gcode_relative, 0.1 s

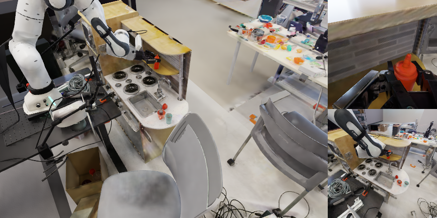R 712 -122 322, 87 -39 -31, -41 -91 0, 35. Camera 96 -1190 1118, 36 59 -72, 85 -53 0

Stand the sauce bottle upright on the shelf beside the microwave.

G91 G1 X2.1 Y0.2 Z0.8 A0.0 B0.0 C0.0 S74.7
